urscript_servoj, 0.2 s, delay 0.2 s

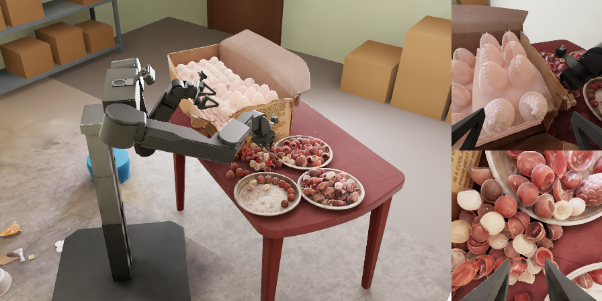R joints -69 -2 86 -57 -68 -23 67, 565 91 89, 29 12 -95, 61 -79 8, 39. L joints 6 -8 6 142 9 2 -80, 360 240 264, 93 1 -37, 0 -100 -1, 99. Camera 172 -1542 1217, 11 82 -56, 99 -13 0
servoj([-1.2102, -0.0297, 1.4965, -0.9971, -1.1805, -0.3944, 1.1633]) # right
rq_move(155) # right
servoj([0.1001, -0.1361, 0.1011, 2.4841, 0.1591, 0.0373, -1.3976]) # left
rq_move(2) # left

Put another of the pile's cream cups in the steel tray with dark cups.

servoj([-1.1970, -0.0542, 1.4916, -0.9416, -1.1866, -0.3695, 1.1426]) # right
rq_move(154) # right
